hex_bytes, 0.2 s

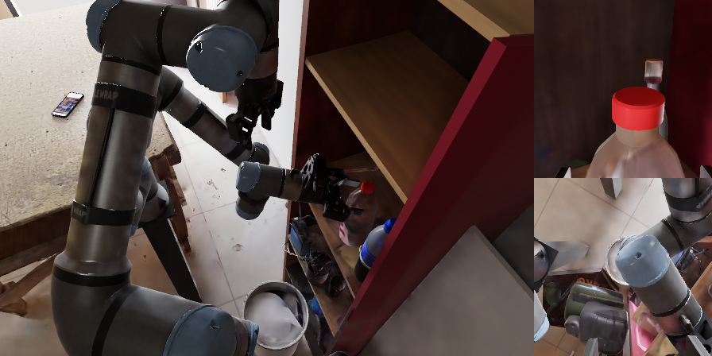R -23 538 513, 0 100 1, 59 0 81, 64. L 240 800 540, 97 25 -4, -4 0 -100, 88. Camera 1194, 0 80 60, 100 0 0

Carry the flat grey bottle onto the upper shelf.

8008008008008008004558707FB6EC800800800000
